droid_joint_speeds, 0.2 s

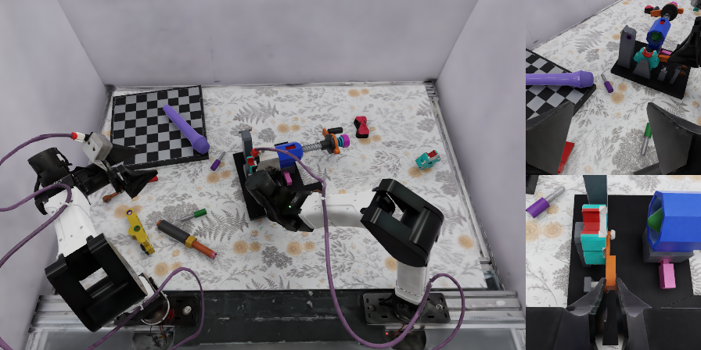R joints 58 107 59 13 39 22, 328 38 88, 87 21 -44, 25 -97 2, 9. L joints 37 73 51 -29 83 50, 300 323 235, 65 -75 -9, -75 -66 1, 80. Camera -181 24 963, 51 2 -86, 0 -100 -2

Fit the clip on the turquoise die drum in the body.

[-0.02, 0.01, 0.00, 0.01, -0.02, -0.01, 1.00, 0.00, 0.00, 0.00, 0.01, 0.00, 0.00, 0.14]
